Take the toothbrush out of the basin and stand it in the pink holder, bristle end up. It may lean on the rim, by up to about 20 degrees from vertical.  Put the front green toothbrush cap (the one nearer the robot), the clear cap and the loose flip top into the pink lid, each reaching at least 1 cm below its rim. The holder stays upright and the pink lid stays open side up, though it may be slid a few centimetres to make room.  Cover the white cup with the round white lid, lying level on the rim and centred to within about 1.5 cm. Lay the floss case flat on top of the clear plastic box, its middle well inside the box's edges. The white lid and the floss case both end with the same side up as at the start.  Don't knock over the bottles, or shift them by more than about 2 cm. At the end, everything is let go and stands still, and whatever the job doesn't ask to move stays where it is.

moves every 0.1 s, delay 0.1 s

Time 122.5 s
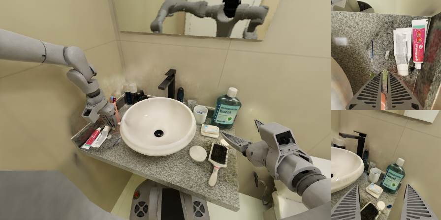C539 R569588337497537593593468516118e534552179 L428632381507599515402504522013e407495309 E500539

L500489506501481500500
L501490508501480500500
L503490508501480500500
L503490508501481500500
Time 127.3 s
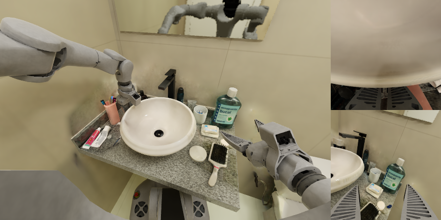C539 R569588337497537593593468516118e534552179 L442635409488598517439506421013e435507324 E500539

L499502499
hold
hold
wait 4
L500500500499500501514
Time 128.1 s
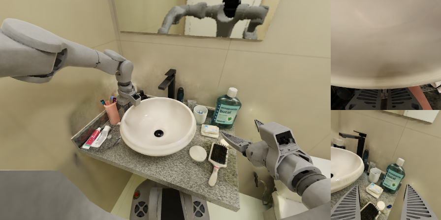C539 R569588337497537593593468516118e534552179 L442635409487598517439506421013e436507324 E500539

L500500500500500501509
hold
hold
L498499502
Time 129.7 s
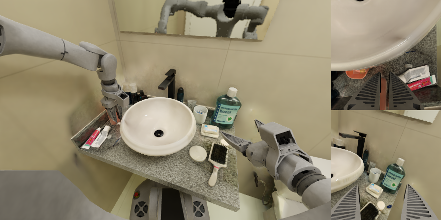C539 R569588337497537593593468516118e534552179 L430626384491599507450502413022e413493313 E500539

L489504475498495498500e486493489
L491503479498496498500e490493491
L495500486499497498500
L497500490
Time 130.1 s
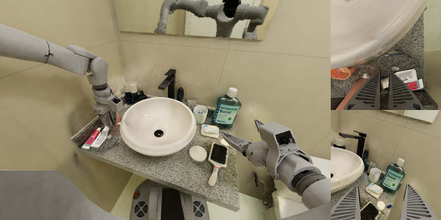C539 R569588337497537593593468516118e534552179 L426628376493600504455500411022e407491308 E500539

L497501490
L497502491500498499500
L496502493
L496501494
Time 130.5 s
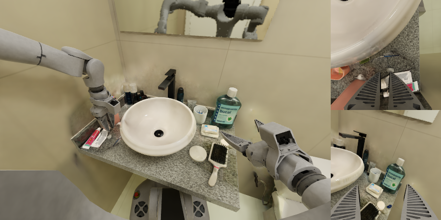C539 R569588337497537593593468516118e534552179 L425629372494600503457500410022e404491306 E500539

L497500495499499500500
L497500497e501497500
L498501496
L500500497
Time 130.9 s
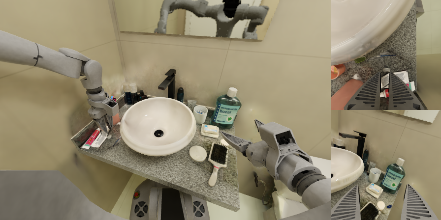C539 R569588337497537593593468516118e534552179 L423629370494600502458499409022e404490305 E500539

L501500496500499499500
L500500497
hold
hold
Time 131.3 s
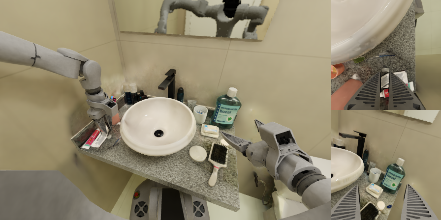C539 R569588337497537593593468516118e534552179 L423629369494600502458499409022e403490305 E500539

hold
L500511499500499499516
L499519499500499499516
L499516498499499500509
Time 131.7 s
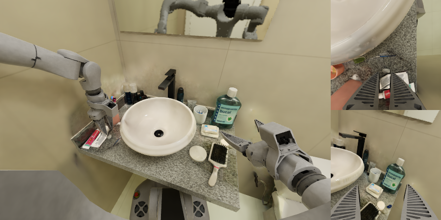C539 R569588337497537593593468516118e534552179 L423632369495600503459500409036e403492305 E500539

L500514498
L501513500
L501512500
L501510501
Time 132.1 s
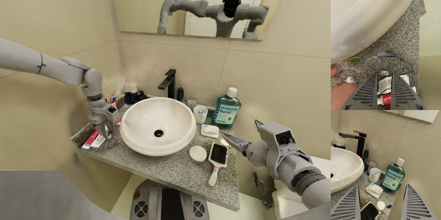C539 R569588337497537593593468516118e534552179 L422638368494600502460499408037e404494307 E500539

L502506501
L502505500
L502505501
L502505501
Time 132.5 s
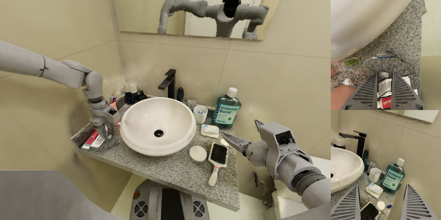C539 R569588337497537593593468516118e534552179 L422640368494600502460499408037e405496308 E500539

L502505501
L502505501
L502505501
L502503501
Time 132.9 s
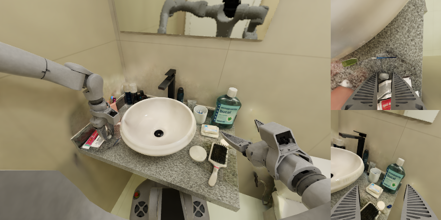C539 R569588337497537593593468516118e534552179 L422642368494600501460499408037e405497309 E500539

L502501501
L502500502
L502500502
hold
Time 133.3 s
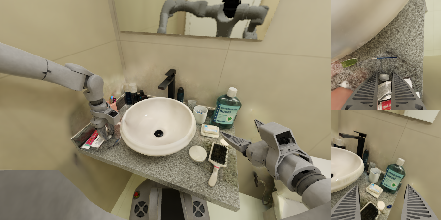C539 R569588337497537593593468516118e534552179 L422642368495600502460499409037e405497309 E500539

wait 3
L500500500500500500495
L500500500500500500495
L500500500500500500492
L500500500500500500492
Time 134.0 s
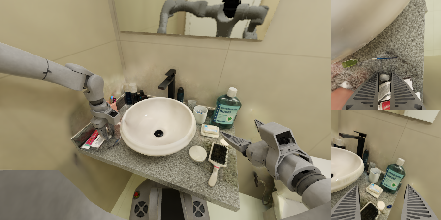C539 R569588337497537593593468516118e534552179 L422642369495600502459499409029e405498309 E500539

L500500500500500500492
L500500500500500500492
L500500500500500500492
L500500500500500500495
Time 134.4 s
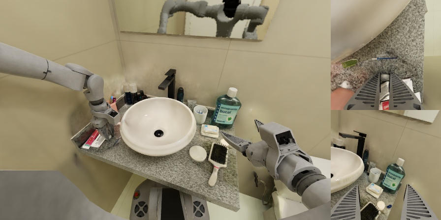C539 R569588337497537593593468516118e534552179 L422642369495600502459499409024e405497309 E500539

L500500500500500500495
L502485502501500500506
L504470505
L506470517503503501500
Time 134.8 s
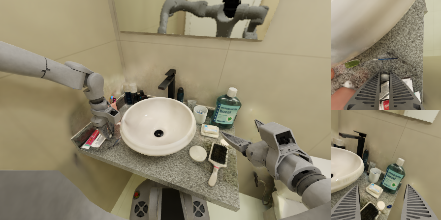C539 R569588337497537593593468516118e534552179 L424637369495600502459500409024e406495309 E500539

L511478527504505501500
L513483530504505502500
L506490519503503502500
L507494519503504502500
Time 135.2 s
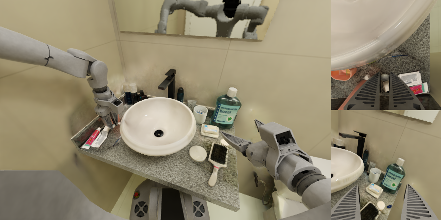C539 R569588337497537593593468516118e534552179 L428630379494600508454505411024e409492310 E500539

L512494527504505502500
L516494532504506502500
L510497521503504501500
L511499521503504501500e510507507
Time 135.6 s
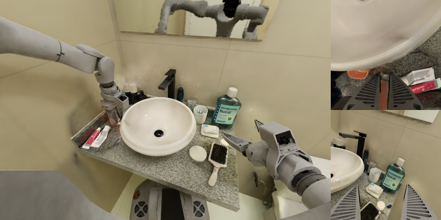C539 R569588337497537593593468516118e534552179 L434628390493599514449508415024e415493314 E500539

L513500526504505502500
L512504522503505502500
L511503519502504501500
L507501512
